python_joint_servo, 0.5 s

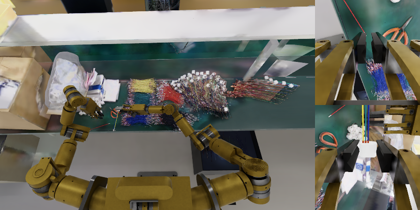R joints -49 101 74 -59 54 54 -150, 486 237 191, 20 91 -37, 2 37 93, 28. L joints 23 71 -65 -86 -52 135 -130, 466 380 128, 3 -11 -99, 98 -21 6, 9. Camera -14 -48 1226, 46 2 -89, -1 -100 -2
right.servo_j([-0.856, 1.758, 1.287, -1.022, 0.935, 0.937, -2.613])
right.gripper.move(0.028)
left.servo_j([0.400, 1.247, -1.139, -1.508, -0.909, 2.348, -2.266])
left.gripper.move(0.009)

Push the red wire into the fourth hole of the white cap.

right.servo_j([-0.856, 1.762, 1.284, -1.028, 0.931, 0.942, -2.600])
right.gripper.move(0.000)
left.servo_j([0.623, 1.255, -1.208, -1.600, -0.682, 2.381, -2.638])
left.gripper.move(0.010)
